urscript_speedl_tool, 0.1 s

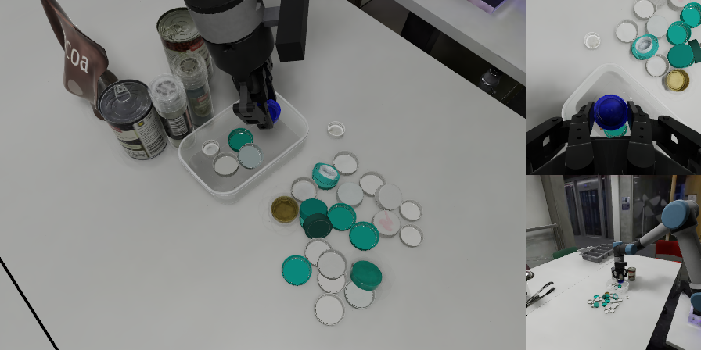R 0 451 339, 23 97 -2, -11 1 -99, 36. Camera 547, -1 89 46, 100 1 0

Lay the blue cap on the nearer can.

speedl(in_tool([-0.161, -0.154, -0.288, -0.11, -0.23, 0.68]), a=5)
rq_move(255)
